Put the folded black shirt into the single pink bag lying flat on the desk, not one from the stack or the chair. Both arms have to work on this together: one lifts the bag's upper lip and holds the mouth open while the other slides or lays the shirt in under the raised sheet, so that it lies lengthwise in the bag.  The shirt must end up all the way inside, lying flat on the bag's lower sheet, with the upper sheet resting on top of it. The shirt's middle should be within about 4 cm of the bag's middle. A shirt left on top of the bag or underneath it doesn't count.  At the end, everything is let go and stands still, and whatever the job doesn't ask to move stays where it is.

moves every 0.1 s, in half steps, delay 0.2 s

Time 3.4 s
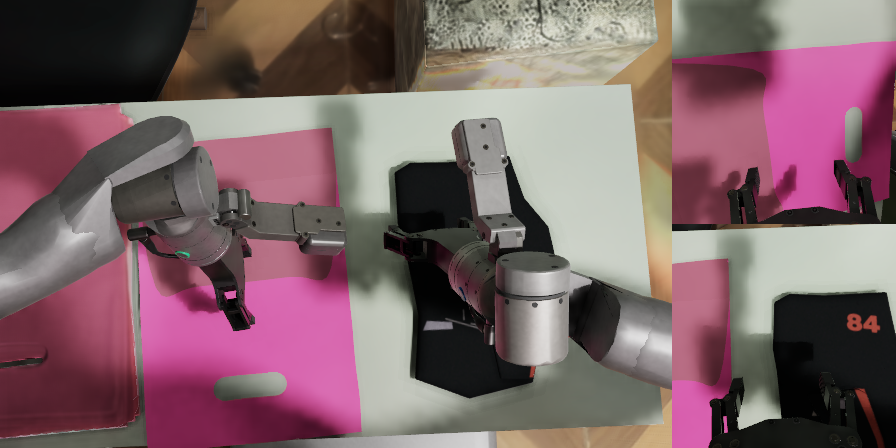C578 R525725296479588543598517514072e616670244 L475730277517597482509480402073e399647249

R491520471504502504500e509498493 L505516436
R491520471503502506500e509494495 L505516434e488506479
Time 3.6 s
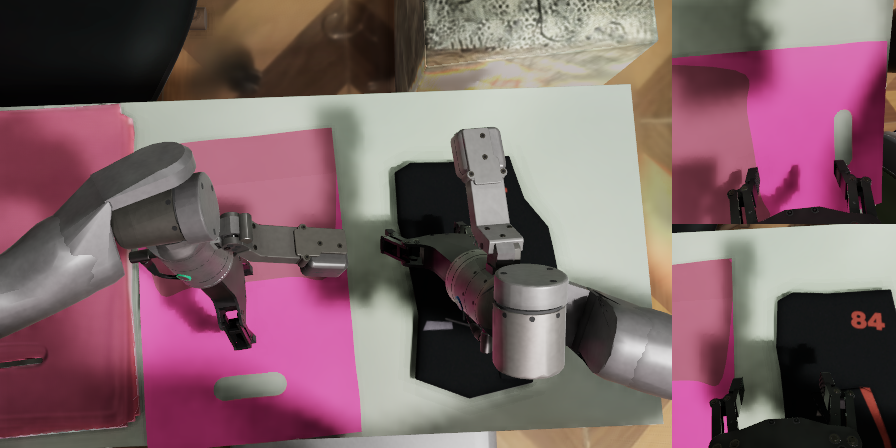C578 R524725295478586546597518513072e617670244 L475731273517597482509480402073e398648247

R494516479507504507500 L503518432e487506474
R495520473504504504500 L497518429
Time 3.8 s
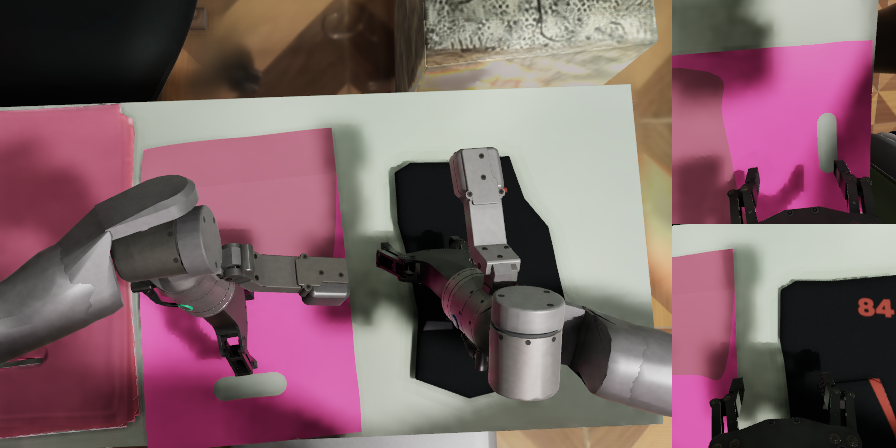C578 R523727292476584548597521512072e618671242 L476733265518597482509480402073e396650244

R496514479 L501510454
R495510485502500502500 L502508464
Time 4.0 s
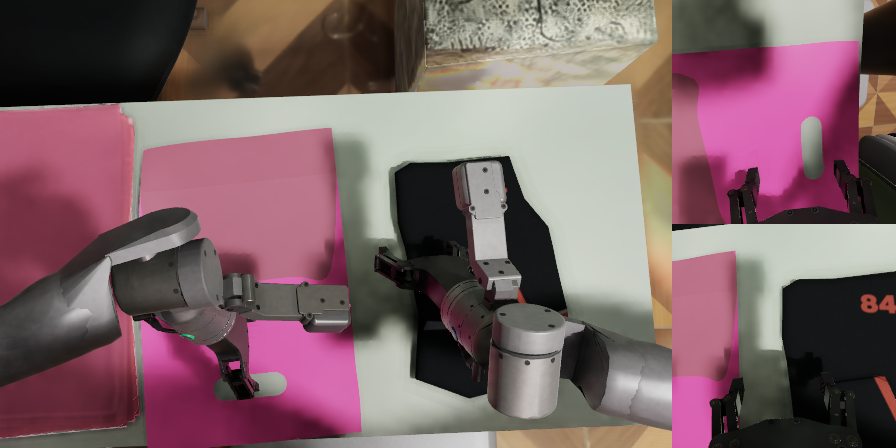C578 R523729290475583550597522511072e618671241 L476735258517597482509480402073e395650242

R495508489506502505500 L500508466
R496512483 L500508462
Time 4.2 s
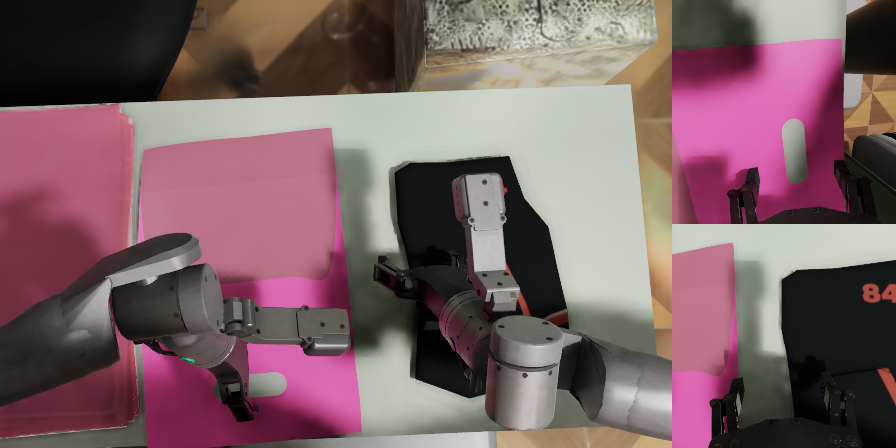C578 R522730289475582551597523511072e618672240 L476736256517597482509480402073e394651240

R497510486502500502500 L501506470
R497506492 L500506476e496492498
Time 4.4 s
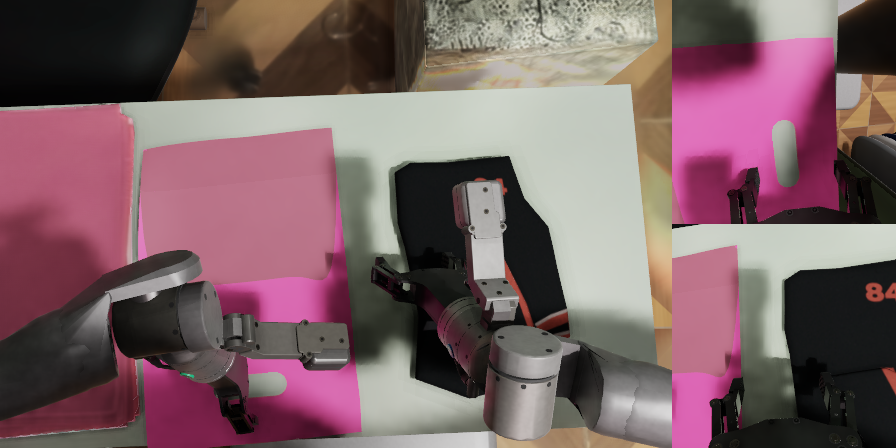C578 R522731289474581553596524510072e618672239 L476737252517597482509480402073e394652239

R499506490500502502500e502494504 L498506478e498490500
R501504494e502494504 L498504484
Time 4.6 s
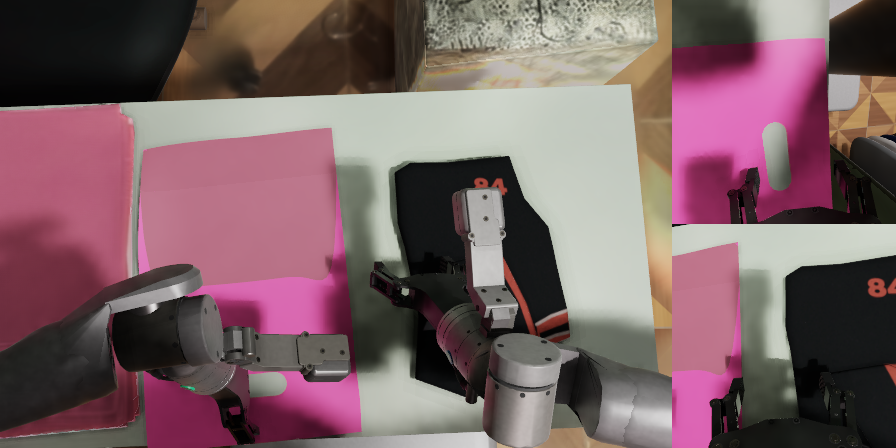C578 R521731288473580553596525511072e618673239 L476737250518597482509480402073e393652238

R500504496502500500500 L500502484
R498504496 L500502484
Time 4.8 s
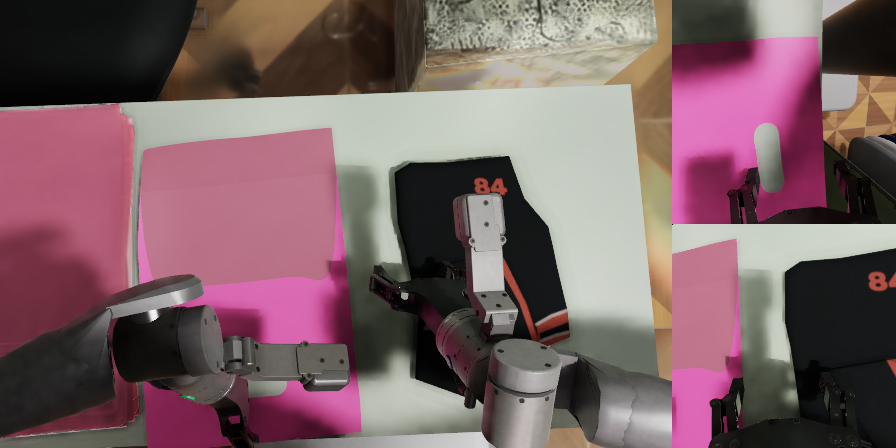C578 R521732287473580553596525510072e618672239 L476738248517597482509480402073e393651238

R499506492502500502500 L500504484
R498502496 L499502488
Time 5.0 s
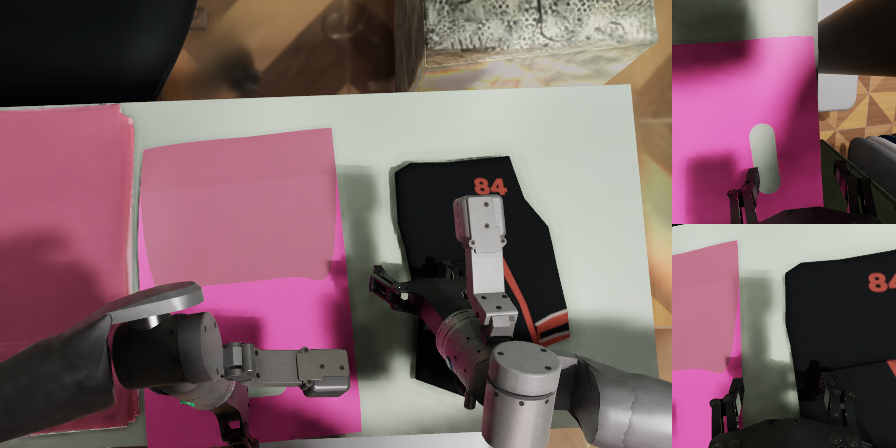C578 R521732286473580554596525510072e618672239 L476738246518597482509480402073e393652237

R503504494 L499500492e499490506
Le501488508
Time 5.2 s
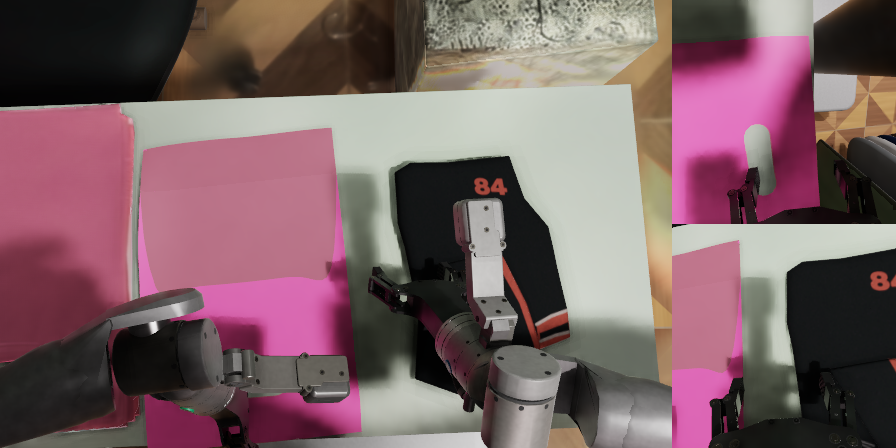C578 R521733286473579555596526510072e619673238 L476738245517597482509480402073e393651237

hold
hold
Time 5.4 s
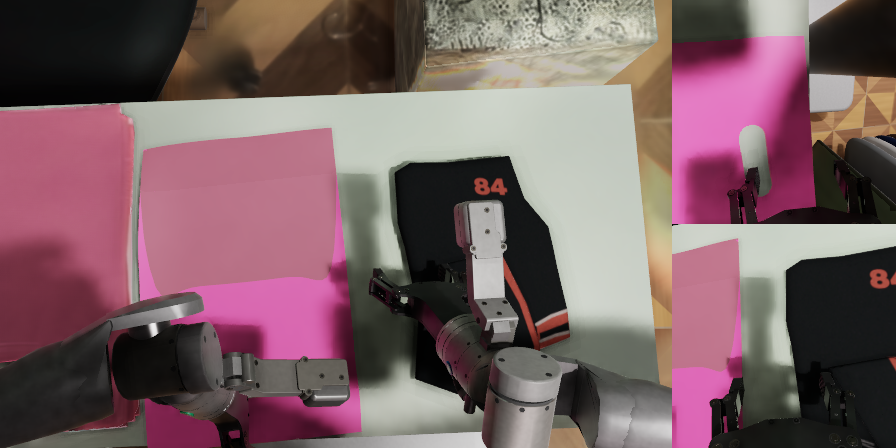C578 R521733286473579555596526510072e619672238 L476738245517597481509480403073e393651237

hold
hold
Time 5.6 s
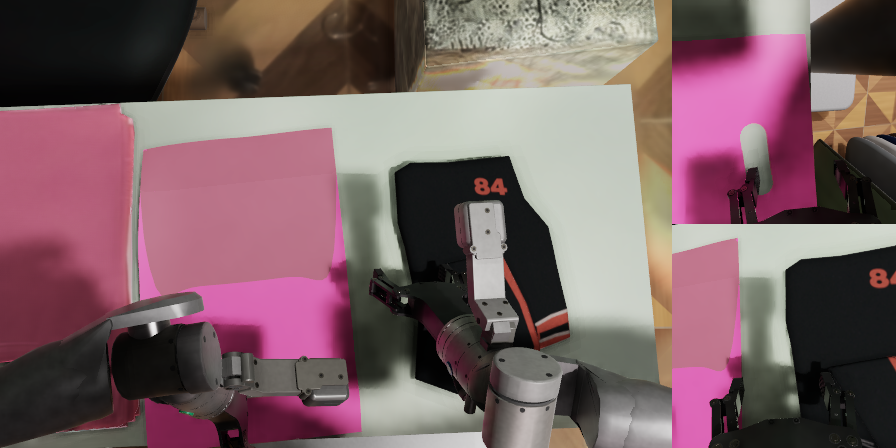C578 R521733286473579555596526510072e619672238 L475738244517597481509479403073e393650237

hold
R503506494500500500488 L503506492502500500487
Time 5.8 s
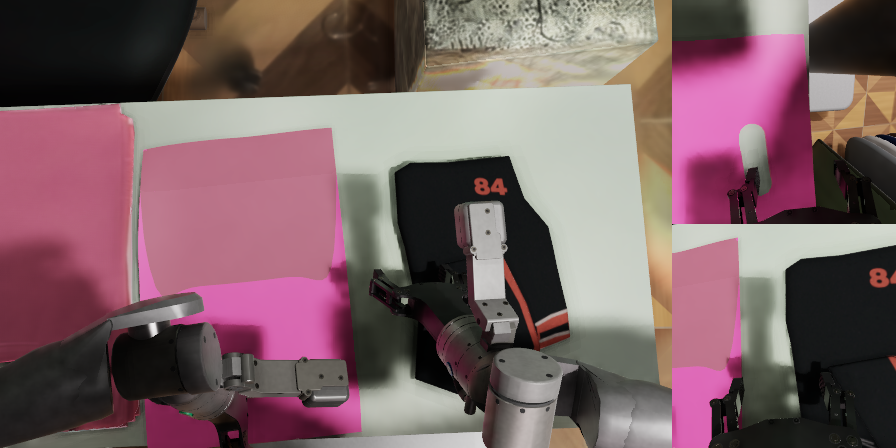C578 R521733286473579555596526510072e619672238 L475738244517597481509480403073e393651237

R505512488500500500488 L506512483504500498487
R506516485500500498481 L507514475504502498478
R505516486500500498487 L504514476504500500485
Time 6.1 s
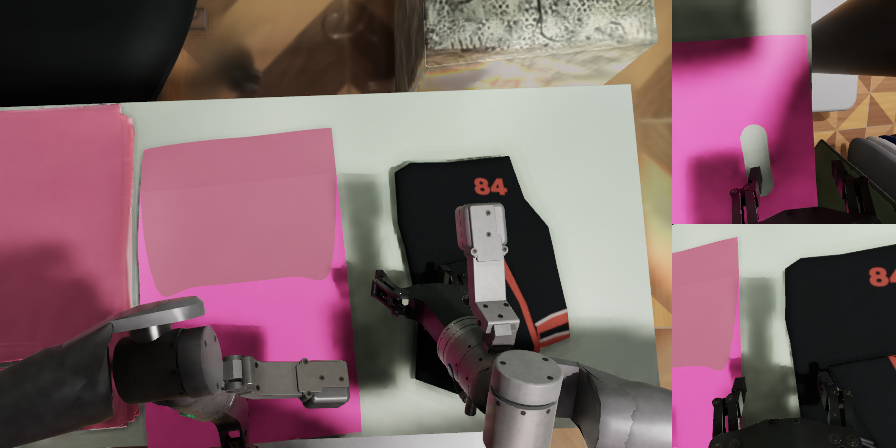C578 R521733285472579555596526510065e619673238 L476739244517597483509481402065e393651237

R503512492498500500492 L502510484502500500491
R505512494498500500487 L501510486504500500485e506482523
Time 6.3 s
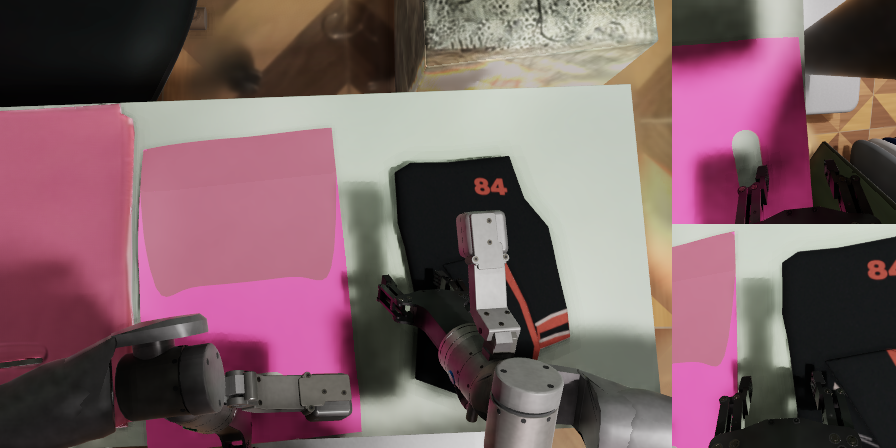C578 R522735283473579555596526510051e619673237 L477741242518597486509484402048e393652236

R504514496500502500488 L501510490506500501486e509474533
R504512496500502500492 L496510498504502502491
